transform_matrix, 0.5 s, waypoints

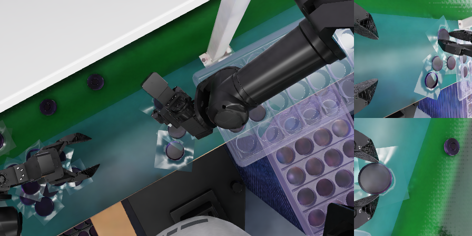R 360 -118 53, 40 15 -90, 35 -94 0, 63. L 321 137 88, -11 -63 -77, -99 17 0, 74. Camera 247 -111 794, 6 -3 -100, -48 -88 -1
right matrix: 0.846 0.350 0.403 0.360 0.315 -0.937 0.150 -0.118 0.430 0.000 -0.903 0.053; gripper: 0.063
left matrix: -0.131 -0.985 -0.110 0.321 -0.758 0.171 -0.629 0.137 0.638 0.001 -0.770 0.088; gripper: 0.074

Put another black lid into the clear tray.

right matrix: 0.787 0.391 0.477 0.310 0.336 -0.920 0.201 -0.249 0.518 0.002 -0.855 0.065; gripper: 0.052
left gripper: 0.075
